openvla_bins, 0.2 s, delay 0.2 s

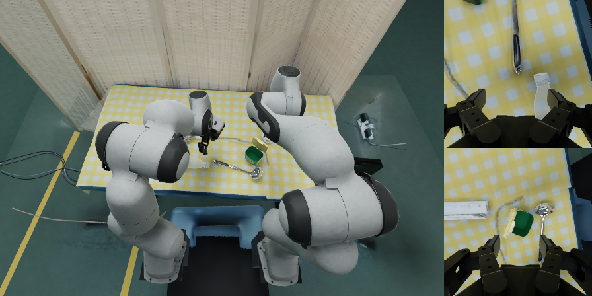R 204 -80 1036, -3 50 87, -32 82 -48, 55. L -62 -7 1181, 10 62 78, -39 74 -54, 85. Camera 1145, 3 -49 -87

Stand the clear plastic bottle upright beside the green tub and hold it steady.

128 128 128 129 128 127 165 112 134 126 135 113 130 254
